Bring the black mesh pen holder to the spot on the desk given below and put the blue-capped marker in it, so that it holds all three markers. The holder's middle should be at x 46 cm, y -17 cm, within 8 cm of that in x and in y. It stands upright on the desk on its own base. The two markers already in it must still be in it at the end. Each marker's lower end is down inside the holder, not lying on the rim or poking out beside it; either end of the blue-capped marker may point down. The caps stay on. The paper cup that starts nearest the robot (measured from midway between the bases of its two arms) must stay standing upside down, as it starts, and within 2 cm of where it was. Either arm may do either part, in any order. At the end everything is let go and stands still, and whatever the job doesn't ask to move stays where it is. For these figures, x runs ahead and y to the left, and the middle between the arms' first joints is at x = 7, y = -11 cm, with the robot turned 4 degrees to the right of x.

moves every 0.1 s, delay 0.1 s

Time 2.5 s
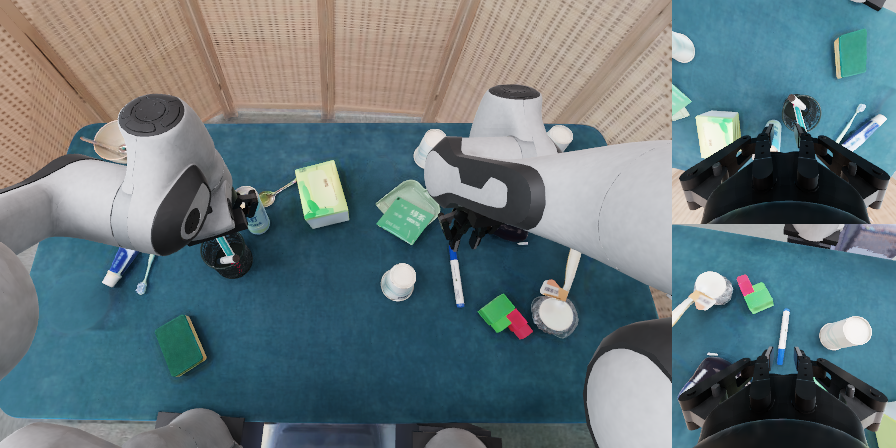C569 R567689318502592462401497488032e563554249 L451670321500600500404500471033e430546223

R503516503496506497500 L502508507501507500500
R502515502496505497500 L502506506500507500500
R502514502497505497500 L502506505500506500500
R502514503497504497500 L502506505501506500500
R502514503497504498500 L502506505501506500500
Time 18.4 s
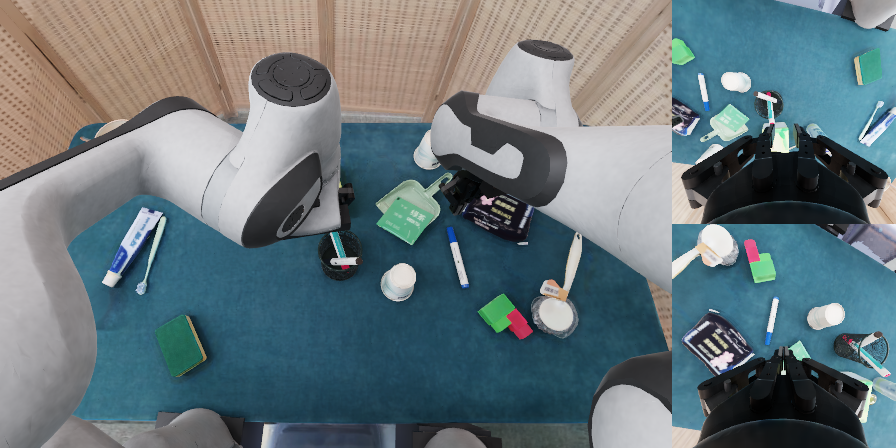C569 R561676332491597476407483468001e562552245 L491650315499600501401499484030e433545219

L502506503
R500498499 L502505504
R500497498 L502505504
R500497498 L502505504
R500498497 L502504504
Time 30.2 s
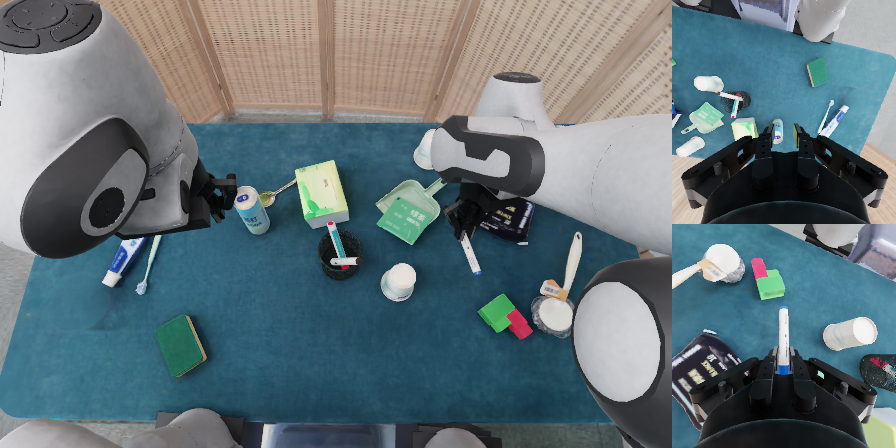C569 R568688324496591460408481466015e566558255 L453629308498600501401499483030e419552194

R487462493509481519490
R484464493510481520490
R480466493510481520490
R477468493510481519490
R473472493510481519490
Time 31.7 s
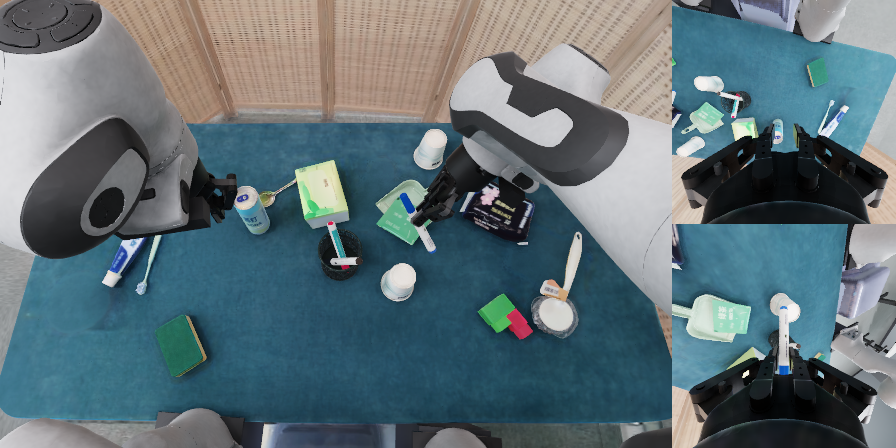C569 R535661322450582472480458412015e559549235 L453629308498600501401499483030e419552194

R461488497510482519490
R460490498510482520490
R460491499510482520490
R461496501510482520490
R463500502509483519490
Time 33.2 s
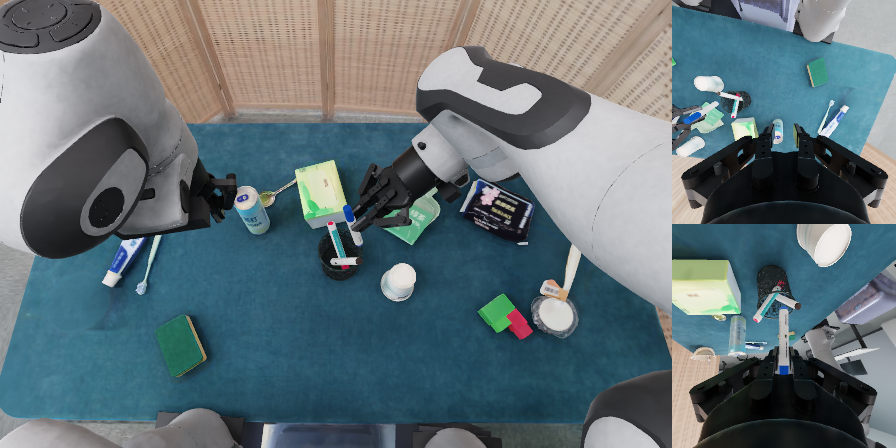C569 R508658318430561461537485409015e560551244 L453629308499600501401499483030e419552194

R489507507503492510490
R492506507502495507490
R494505508501497505490
R495503507501498504490
R496502507501499503490
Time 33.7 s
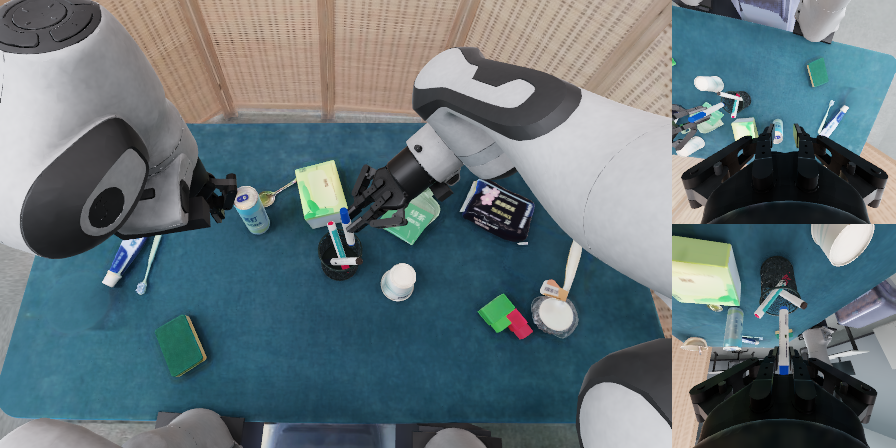C569 R506659318429557459544489411015e561553247 L453629308499600501401499483030e419552194

R496502507
R497503506
R498503504
R499502502
hold
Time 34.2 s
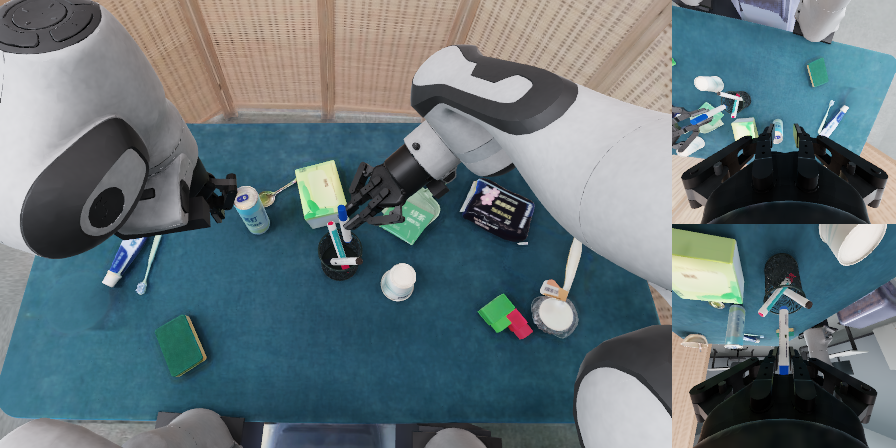C569 R505659320428556458545491411015e561554249 L453629308499600501401499483030e419552194

hold
hold
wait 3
R504509499
R507519498
R508531498
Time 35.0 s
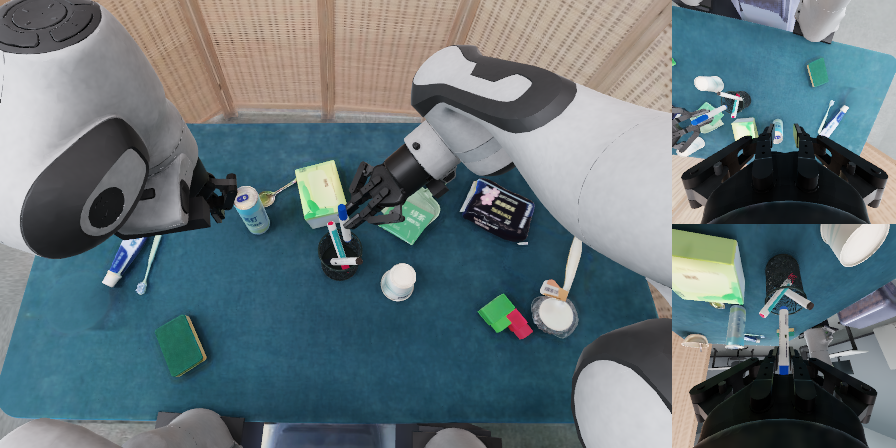C569 R506660320428555459544491411015e562555251 L453629308499600501401499483030e418552194

R507541497
R505536497
R504535496
R504532497
R504530497
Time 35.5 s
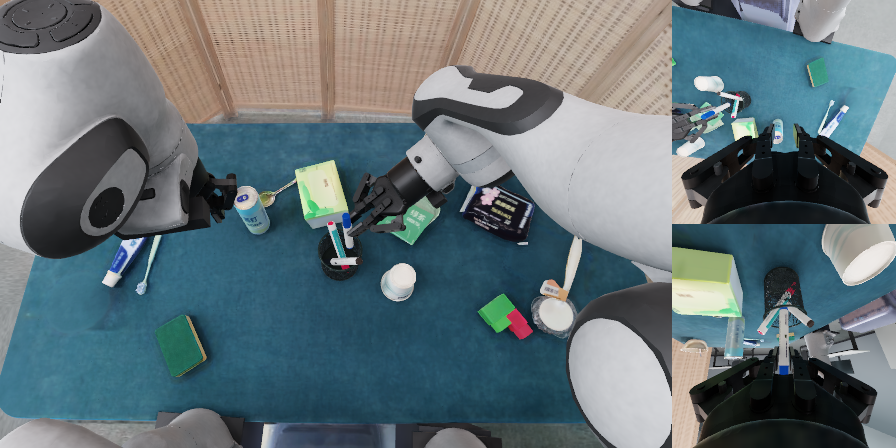C569 R507670320427554459544491411015e563557255 L453629308499600501401499483030e418552194

R504524497
R504521497
R504520498
R504519498501500497490
R504519497501500497490
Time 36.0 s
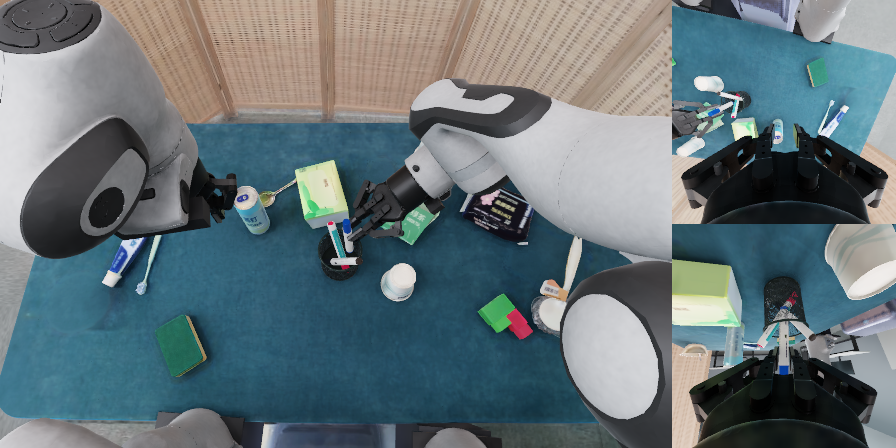C569 R507676320426554459543491410015e564560259 L453629308499600501401499483030e418552194

R504518497501499497490
R504518497502499498490
R505518497502499498490
R504515497501499498490
R504512497501499497490
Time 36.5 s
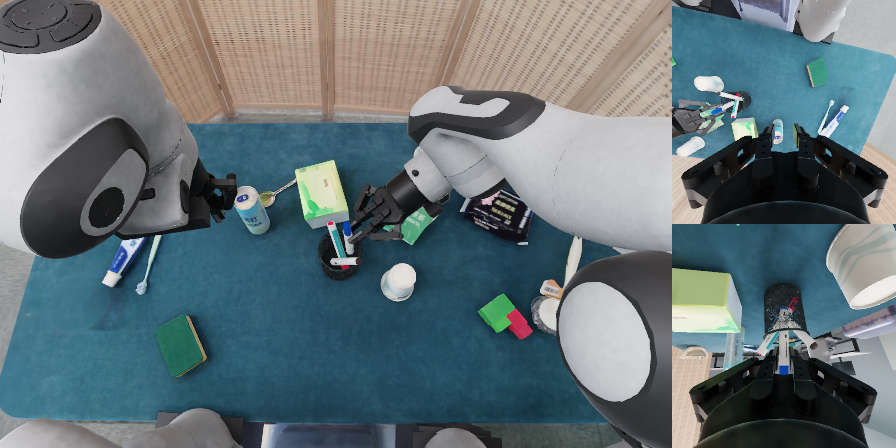C569 R508680319426553459543491410015e565561260 L453629308499600501401499483030e418552194

R503510497501499497490
R503508498502499497490
R503508498502499497490
R503508498502499497490
R503506497
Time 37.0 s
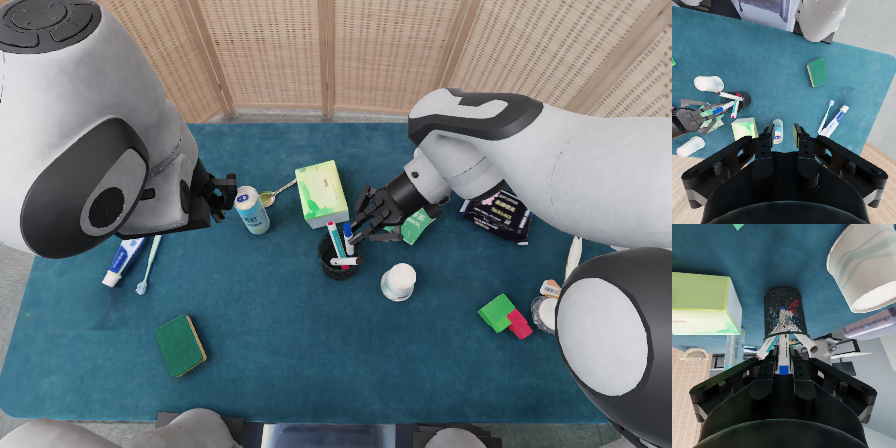C569 R508681320427555460543491410015e565561261 L453629308499600501401499483030e418552194

R503504496
R502502497
hold
hold
hold
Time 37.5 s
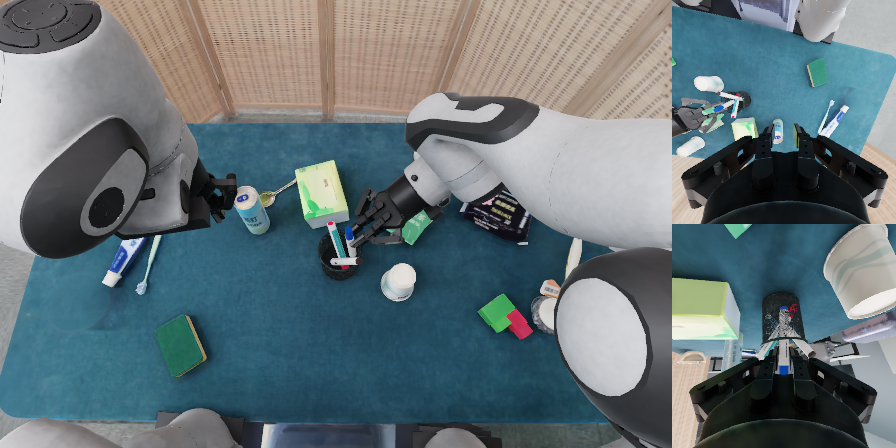C569 R509682319428556459544491411015e565561261 L453629308499600501401499483030e418552194

hold
hold
hold
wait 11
R500500501499500500515
R500500501499500500515
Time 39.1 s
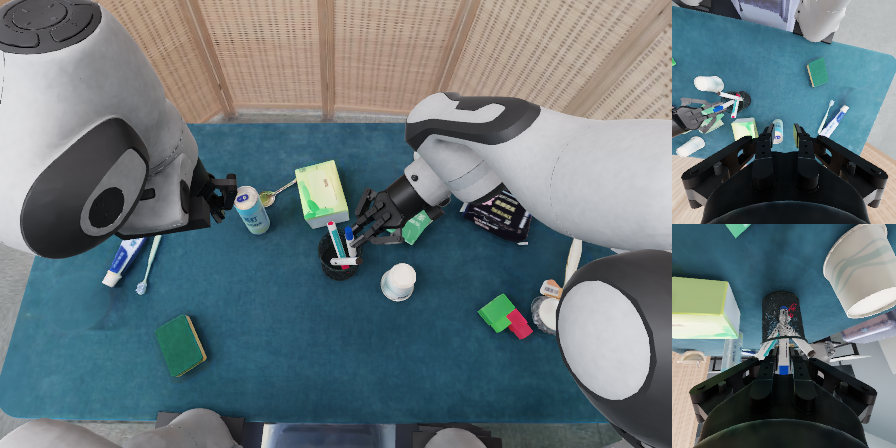C569 R509682319428556459544491411019e565561261 L453629308499600501401499483030e418552194

R500500501499500500515
R500500501499500500508
hold
hold
hold
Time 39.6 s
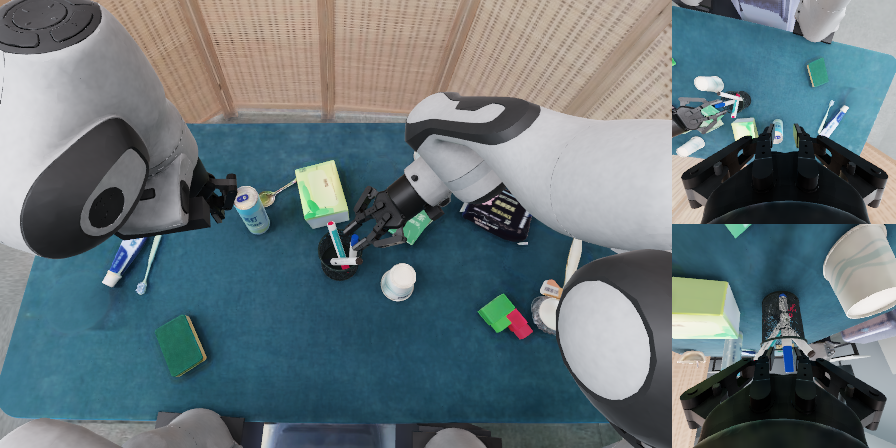C569 R509682319428556459544491411030e565561260 L453629308499600501401499483030e418552194

hold
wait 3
R506491505
R513483509
R524469515
R531457519
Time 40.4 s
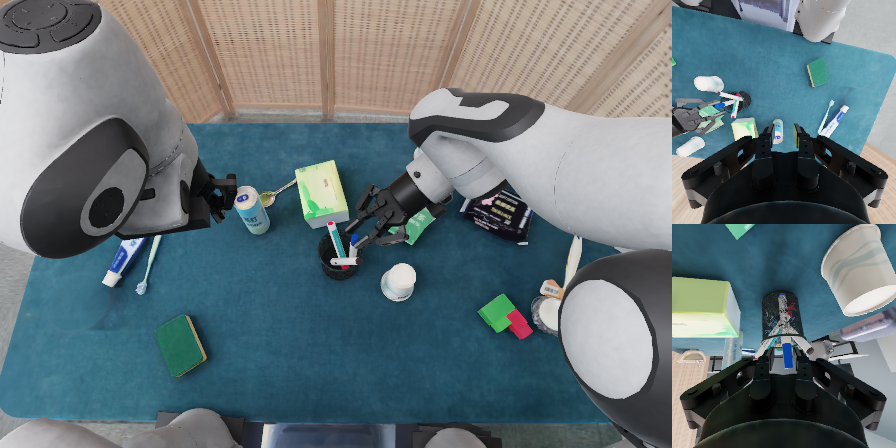C569 R511679320428555458544490411030e566560259 L453629308499600501401499483030e418552194

R534446520
R532440519
R526443515
R521449512
R512467506
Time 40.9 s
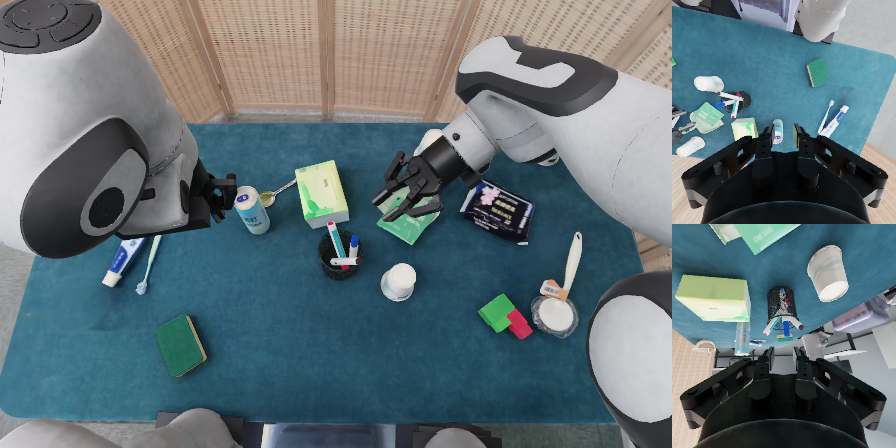C569 R524659327428555459544490411030e567558255 L453629308499600501401499483030e418552194

R505483502
R500495499
R498500498
R498501498
R498501499
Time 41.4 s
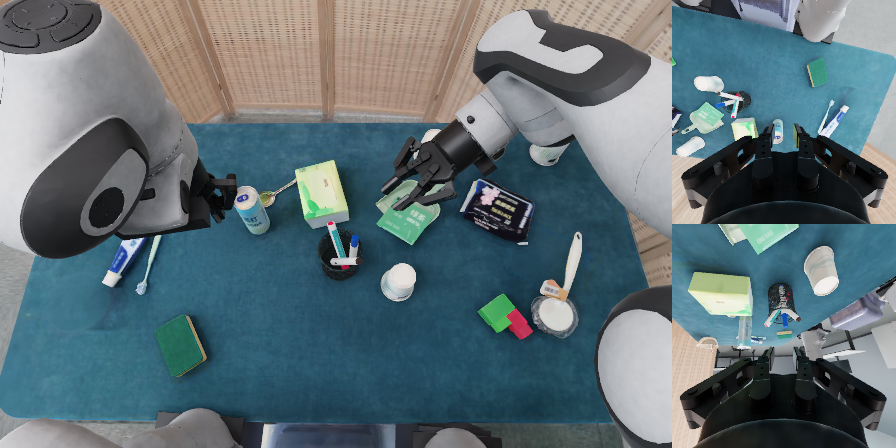C569 R525654328428556459544490411030e567556252 L453629308499600501401499483030e418552194

R498501499
R498501499
R499501499
hold
hold
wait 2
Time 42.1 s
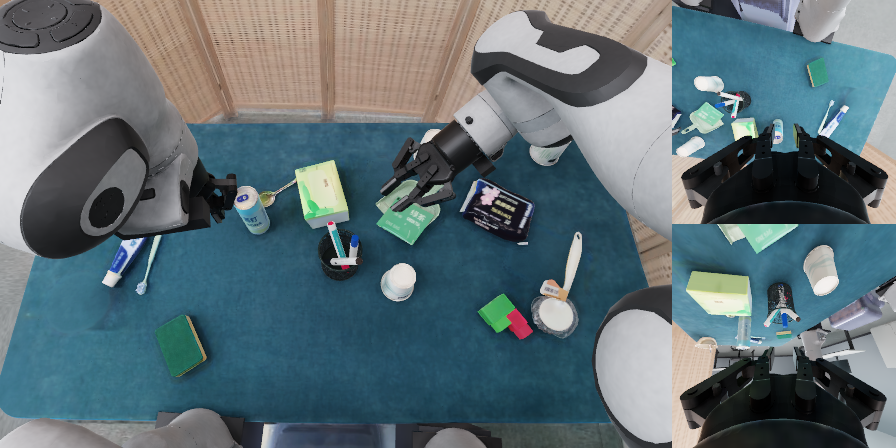C569 R525655328428556458544490411030e567556253 L453629308499600501401499483030e418552194

hold
hold
hold
hold
hold
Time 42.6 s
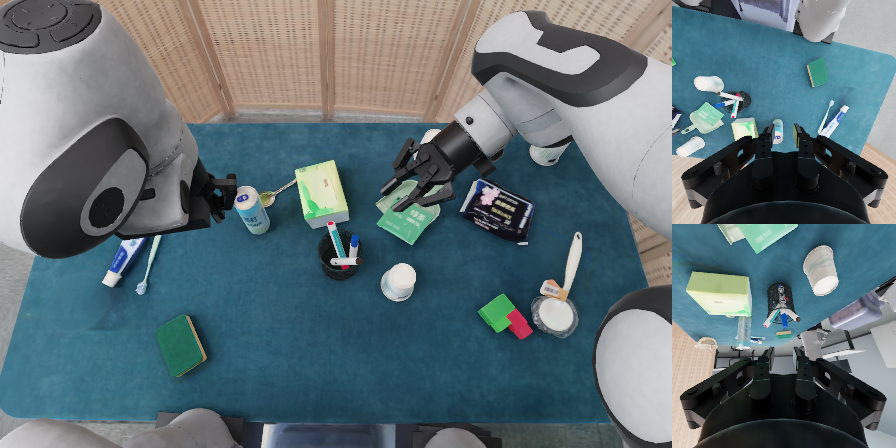C569 R525655328428556458544490411030e567556253 L453629308499600501401499483030e418552194

hold
hold
hold
hold
hold
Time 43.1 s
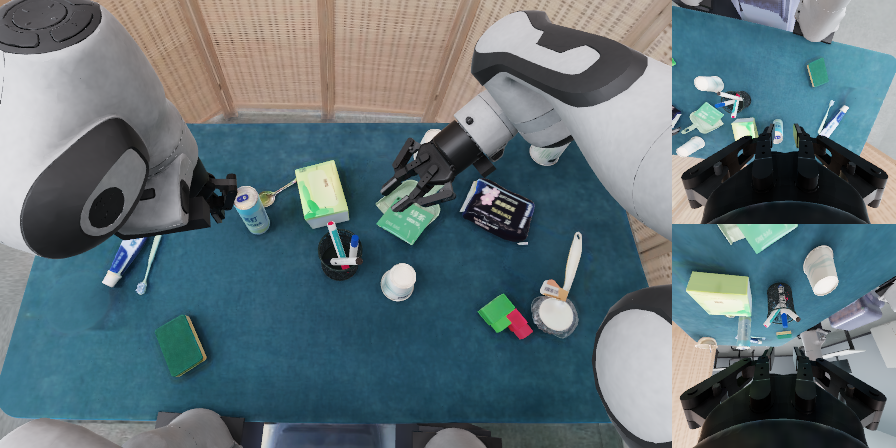C569 R525655328428556458544490411030e567556253 L453629308499600501401499483030e418552194

done
